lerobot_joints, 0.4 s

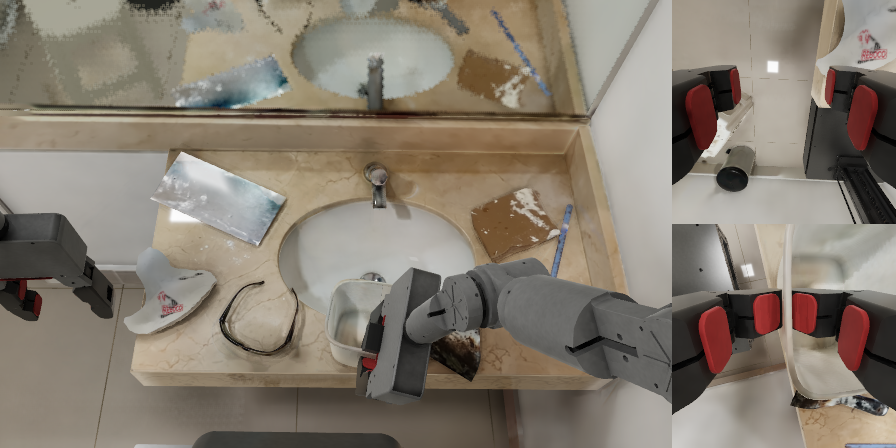R joints 51 105 110 103 10 24 -63, 313 -87 73, 15 17 -97, 97 -21 11, 2. L joints -148 -61 127 -112 -72 132 -66, 384 436 130, 0 1 -100, 0 -100 -1, 106. Camera -12 -25 1155, 48 0 -88, 1 -100 1
{"right_j1.pos": 50.9, "right_j2.pos": 104.6, "right_j3.pos": 110.1, "right_j4.pos": 103.2, "right_j5.pos": 9.6, "right_j6.pos": 23.7, "right_j7.pos": -63.2, "right_grip.pos": 2, "left_j1.pos": -148.0, "left_j2.pos": -60.5, "left_j3.pos": 126.8, "left_j4.pos": -112.2, "left_j5.pos": -71.7, "left_j6.pos": 131.9, "left_j7.pos": -65.6, "left_grip.pos": 100}

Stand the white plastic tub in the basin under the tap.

{"right_j1.pos": 50.1, "right_j2.pos": 103.9, "right_j3.pos": 110.7, "right_j4.pos": 103.6, "right_j5.pos": 7.6, "right_j6.pos": 22.3, "right_j7.pos": -61.8, "right_grip.pos": 0, "left_j1.pos": -148.0, "left_j2.pos": -60.5, "left_j3.pos": 126.8, "left_j4.pos": -112.2, "left_j5.pos": -71.7, "left_j6.pos": 131.9, "left_j7.pos": -65.6, "left_grip.pos": 100}
